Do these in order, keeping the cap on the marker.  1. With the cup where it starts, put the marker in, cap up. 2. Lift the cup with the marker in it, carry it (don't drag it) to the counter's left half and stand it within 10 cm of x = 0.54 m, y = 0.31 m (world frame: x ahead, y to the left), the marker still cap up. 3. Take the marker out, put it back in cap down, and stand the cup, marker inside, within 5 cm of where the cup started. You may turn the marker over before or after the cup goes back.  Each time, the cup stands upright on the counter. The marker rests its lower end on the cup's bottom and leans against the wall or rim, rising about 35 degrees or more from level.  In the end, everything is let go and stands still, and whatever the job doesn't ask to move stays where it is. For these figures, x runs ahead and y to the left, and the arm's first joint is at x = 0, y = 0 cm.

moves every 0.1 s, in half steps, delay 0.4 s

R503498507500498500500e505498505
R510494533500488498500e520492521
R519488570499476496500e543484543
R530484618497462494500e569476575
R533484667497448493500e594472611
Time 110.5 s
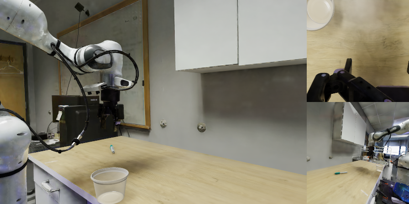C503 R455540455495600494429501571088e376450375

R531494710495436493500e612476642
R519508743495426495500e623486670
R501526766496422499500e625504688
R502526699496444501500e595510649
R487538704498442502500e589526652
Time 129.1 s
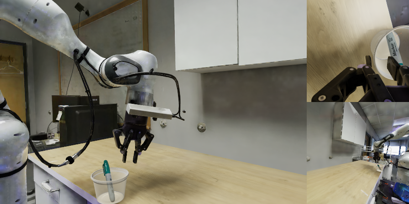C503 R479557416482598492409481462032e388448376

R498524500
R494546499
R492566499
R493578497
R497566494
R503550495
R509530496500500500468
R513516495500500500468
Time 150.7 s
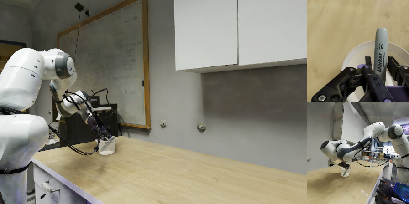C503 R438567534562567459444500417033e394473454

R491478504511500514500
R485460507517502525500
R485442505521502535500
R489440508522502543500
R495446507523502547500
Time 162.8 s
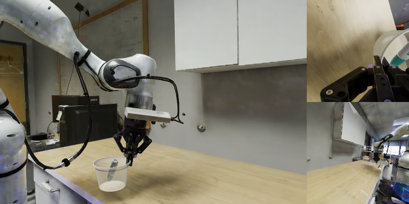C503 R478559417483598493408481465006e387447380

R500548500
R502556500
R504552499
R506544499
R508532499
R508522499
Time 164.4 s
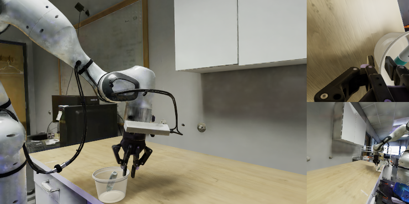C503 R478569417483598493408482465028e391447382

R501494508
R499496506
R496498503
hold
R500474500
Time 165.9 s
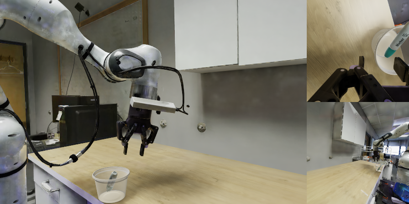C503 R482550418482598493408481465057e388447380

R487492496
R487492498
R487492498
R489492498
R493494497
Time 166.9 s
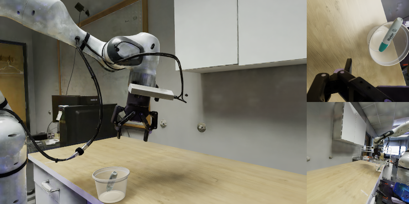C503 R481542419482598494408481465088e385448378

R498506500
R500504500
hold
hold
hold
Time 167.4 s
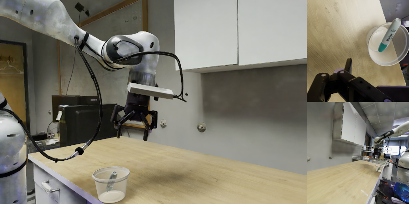C503 R480541418482598494408481466088e384448378

hold
hold
hold
hold
hold
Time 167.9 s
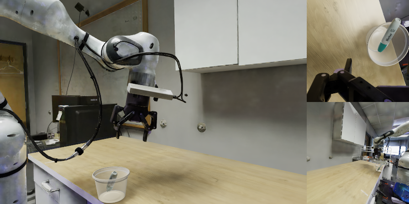C503 R480542418482598493408481466088e384448378

hold
hold
hold
hold
hold
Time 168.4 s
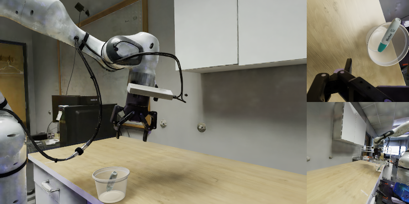C503 R480542418482598493408481466088e384448378

hold
hold
hold
hold
hold
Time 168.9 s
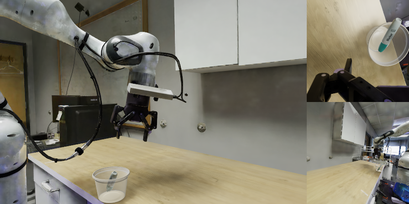C503 R480542418482598494408481466088e384448378

done
